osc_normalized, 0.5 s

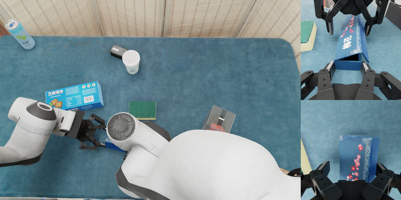R 408 41 26, 8 -2 -100, -98 16 -8, 85. L 424 149 22, -13 -81 -57, -99 16 0, 48. Camera 245 -27 865, 38 2 -93, 4 -100 0

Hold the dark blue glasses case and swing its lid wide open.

[0.197, -0.032, 0.248, 0.001, -0.001, 0.001, -1.00, -0.002, 0.003, 0.000, 0.000, 0.000, 0.000, 0.81]
